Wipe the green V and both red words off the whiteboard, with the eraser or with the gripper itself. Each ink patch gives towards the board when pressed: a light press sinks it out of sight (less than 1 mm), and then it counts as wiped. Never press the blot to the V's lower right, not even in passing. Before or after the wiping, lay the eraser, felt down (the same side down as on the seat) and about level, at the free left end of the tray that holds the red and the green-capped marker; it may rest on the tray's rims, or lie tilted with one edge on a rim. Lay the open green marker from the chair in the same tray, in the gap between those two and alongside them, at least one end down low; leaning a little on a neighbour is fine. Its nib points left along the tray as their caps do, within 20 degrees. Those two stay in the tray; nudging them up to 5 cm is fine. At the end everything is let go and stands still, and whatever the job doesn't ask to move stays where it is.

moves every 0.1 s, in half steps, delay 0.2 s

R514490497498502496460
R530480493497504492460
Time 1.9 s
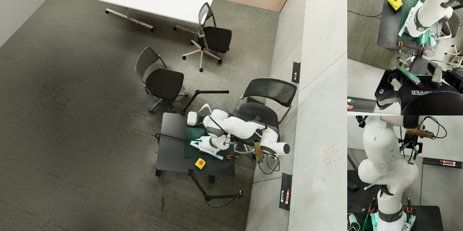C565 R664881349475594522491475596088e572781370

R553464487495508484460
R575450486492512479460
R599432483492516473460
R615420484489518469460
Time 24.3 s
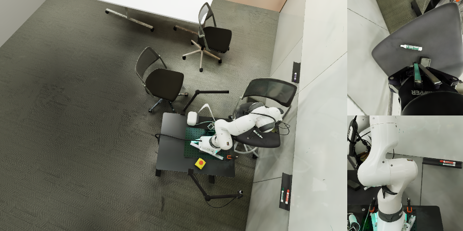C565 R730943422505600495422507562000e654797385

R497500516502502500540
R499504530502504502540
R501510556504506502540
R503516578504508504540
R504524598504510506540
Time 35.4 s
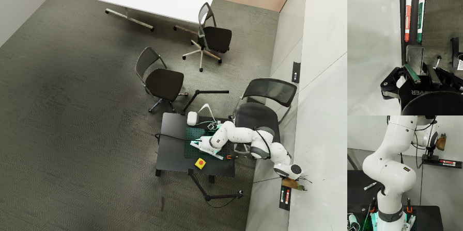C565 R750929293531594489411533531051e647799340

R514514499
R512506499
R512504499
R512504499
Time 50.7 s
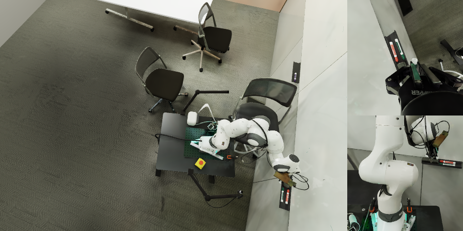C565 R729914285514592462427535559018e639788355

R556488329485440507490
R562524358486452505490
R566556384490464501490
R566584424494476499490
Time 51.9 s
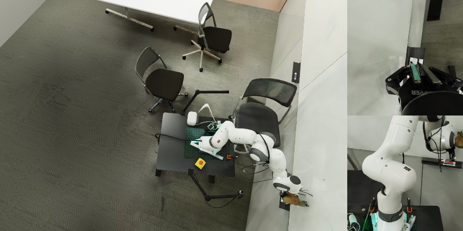C565 R739926251525589462408534519018e650805334

R505522488
R507514489
R507510489
R507510491
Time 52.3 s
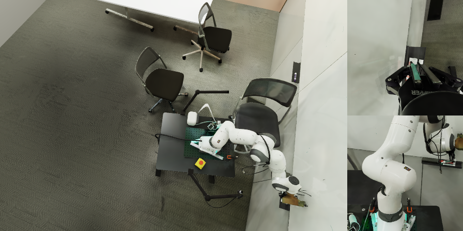C565 R739929250525589462408534518018e651807333

R507512491
R505512492
R505512492
R505512492
R505510494
R505508494
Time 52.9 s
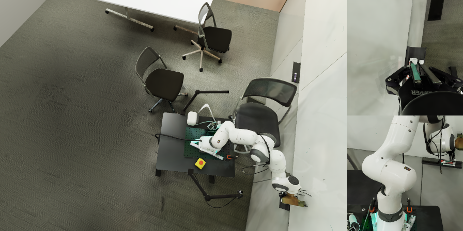C565 R739929250526588461408535518018e651807333

R505502494
R505498494
R504498496
R502498498
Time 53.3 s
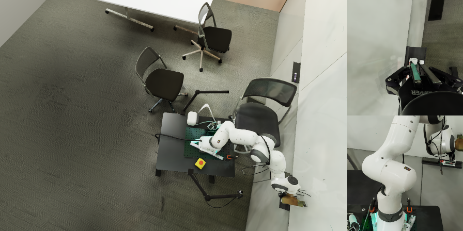C565 R739930250526588461408535518018e652808333

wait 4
R494504501
R492506501
R492506501
R494504503
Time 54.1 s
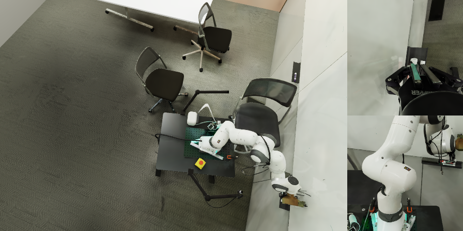C565 R740930249526588460408536518018e652809332

R494502503502500500514
R496500502502500500513
R496500502502500500513
R496500504502500500505
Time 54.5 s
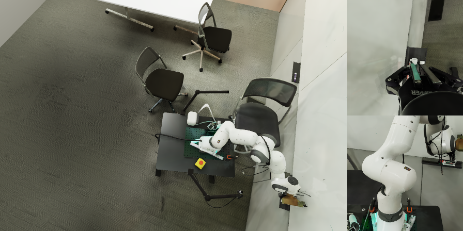C565 R739931249526588460408535518022e652809332

R499500506
R499500506
R499500506
R498500504
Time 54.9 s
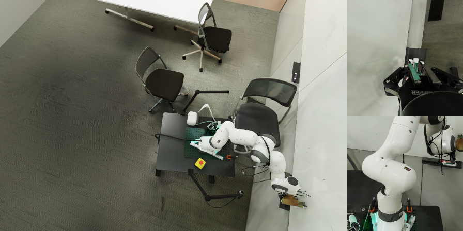C565 R739931249526588460408535518031e652809332

R496500504
R496500502
R496500502
R493486509
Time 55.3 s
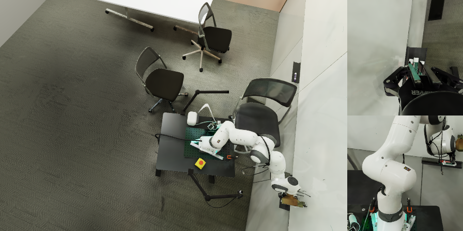C565 R739931249526588461408536519031e651809332

R489474515
R480454524
R469438533
R456420544
R446410551
R442412553500498504540
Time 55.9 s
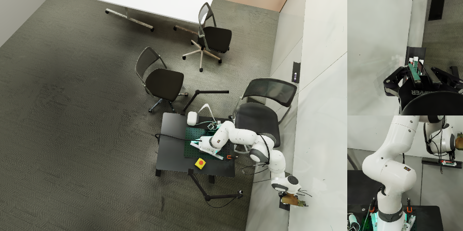C565 R738926251527588461409537519031e649805334

R444418553500498504540
R452436546500500504540
R459450538500500504540
R472474522500500504537
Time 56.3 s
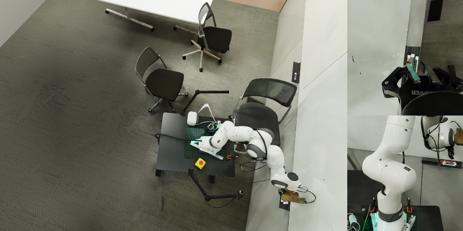C565 R733915256528588461409537518047e642796339

R485492511500500504529
R493500507500500504520
R496500504498500502512
hold
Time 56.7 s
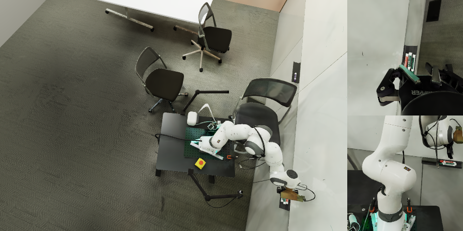C565 R730911259527588461409537519081e638792342

hold
R498496500
R498496500
R498496498
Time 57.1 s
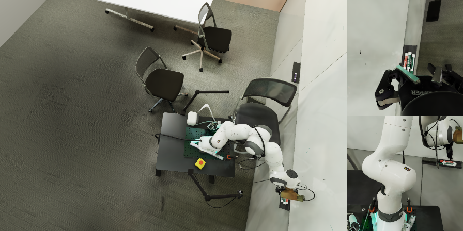C565 R729912259527588461408536518088e638792342

R498496498
R498496500
hold
hold
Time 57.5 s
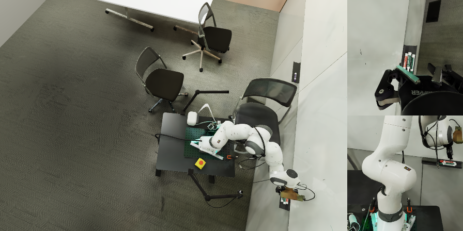C565 R729911259527588461408536518088e639792343

hold
hold
hold
hold
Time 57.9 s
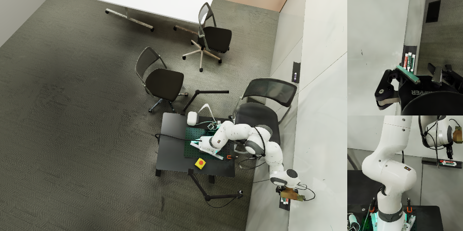C565 R729911259527588460409536518088e639792343

hold
hold
hold
hold
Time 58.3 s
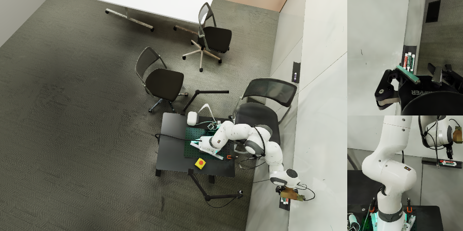C565 R729911259527588460409536518088e639792343

hold
hold
hold
hold
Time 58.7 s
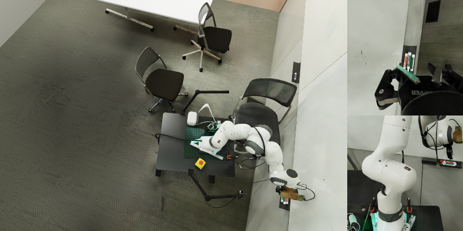C565 R729911259527588460409536518088e639792343

hold
hold
hold
hold
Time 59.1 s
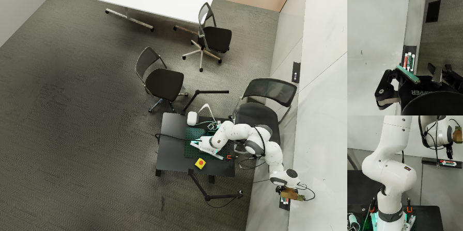C565 R729911259527588460409536518088e639792343

done
